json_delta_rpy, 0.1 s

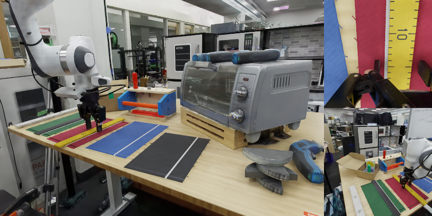R 484 242 14, -1 0 -100, 3 100 0, 58. Camera -16 -410 305, 81 52 -28, 53 -85 -5

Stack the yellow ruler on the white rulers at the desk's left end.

{"arm": {"position": {"x": 0.2, "y": 0.3, "z": 0.4}}}
